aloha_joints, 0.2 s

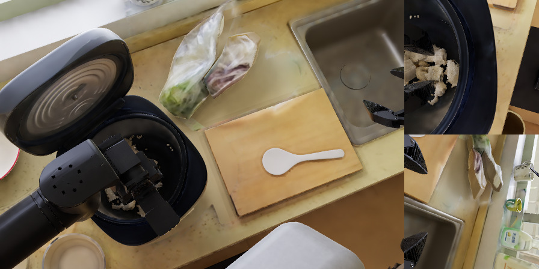R joints 3 -8 -46 -130 31 47 93, 384 -445 188, 77 30 -57, 39 -92 3, 92. L joints -83 46 -95 -115 -15 -3 -82, 374 103 118, 0 0 -100, -24 97 0, 42. Camera 161 51 1060, 28 -12 -95, -38 -93 0
[-1.441, 0.805, -1.664, -2.014, -0.266, -0.058, -1.422, 0.45, 0.046, -0.137, -0.811, -2.269, 0.546, 0.816, 1.619, 1.00]

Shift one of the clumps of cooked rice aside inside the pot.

[-1.450, 0.815, -1.670, -1.980, -0.270, -0.148, -1.408, 0.49, 0.046, -0.137, -0.811, -2.269, 0.546, 0.816, 1.619, 1.00]
